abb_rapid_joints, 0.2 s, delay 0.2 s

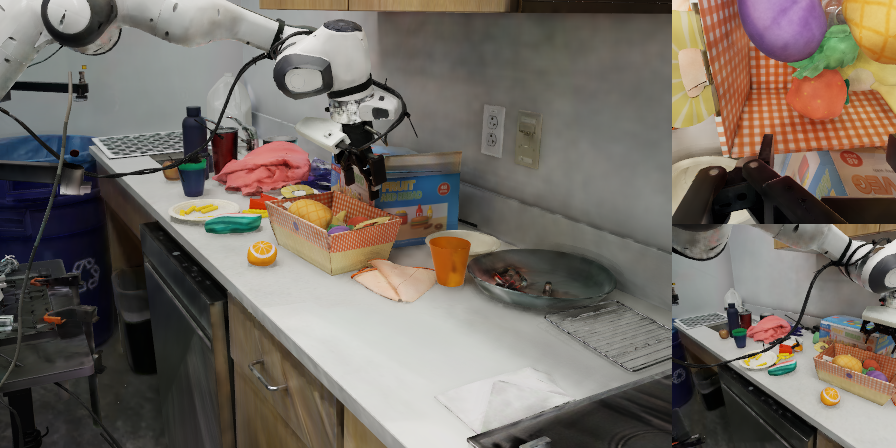R joints -8 42 -15 -74 28 122 -39, 757 -194 146, 23 18 -96, -14 98 15, 80. Camera 104 -1396 508, 42 85 -30, 90 -44 0
MoveAbsJ [-8.0,41.6,-14.5,-74.1,27.8,121.8,-38.6], vmax, fine, tool0;
g_MoveTo 80.4;

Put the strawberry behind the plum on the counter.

MoveAbsJ [-7.9,43.4,-14.8,-71.3,27.4,119.5,-37.4], vmax, fine, tool0;
g_MoveTo 79.5;
